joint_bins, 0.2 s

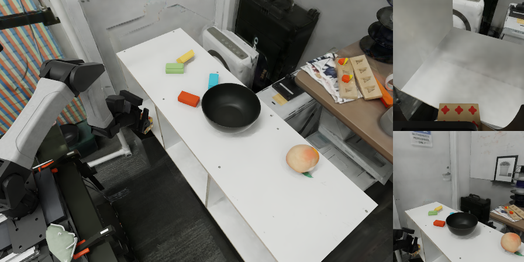R joints 42 173 73 64 14 8, 375 289 64, 75 35 -56, 43 -90 2, 54. Camera 247 -348 897, 30 47 -83, 85 -53 0

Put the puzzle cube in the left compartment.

119 136 149 122 126 126 45
